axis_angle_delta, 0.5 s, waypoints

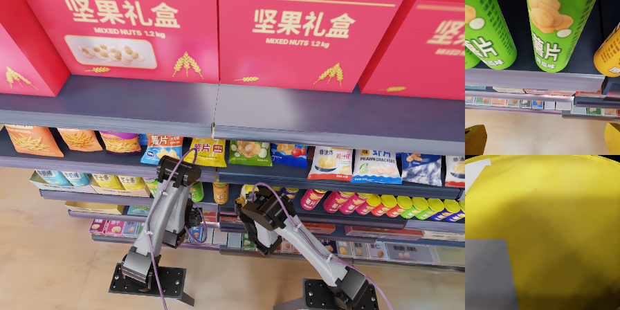R 355 -16 167, 93 15 -34, 16 -99 0, 68. L 290 240 156, 68 5 -73, 7 -100 0, 83. Camera -85 46 1173, 55 2 -84, 7 -100 2

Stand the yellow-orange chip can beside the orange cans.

right position: 3.5 0.4 -0.9; rotation: -0.72 0.57 0.40 1.7; gripper: 5.7
left position: 0.0 0.0 0.0; gripper: 8.3
